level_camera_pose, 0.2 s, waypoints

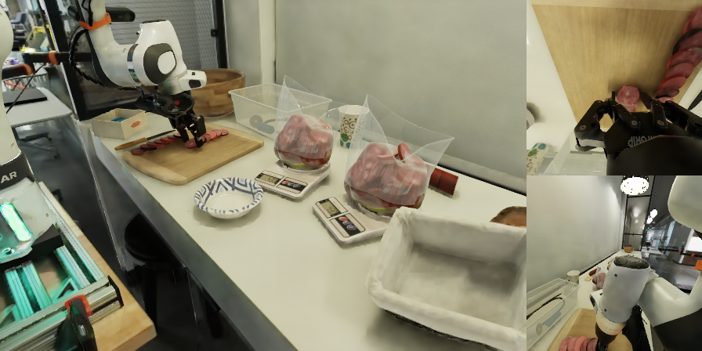R -226 383 954, 12 98 15, -77 0 64, 63. Camera 416, -2 47 88, 100 3 0
R444596488512598515423500564063

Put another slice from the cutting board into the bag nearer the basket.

R443593488512598514423501564022
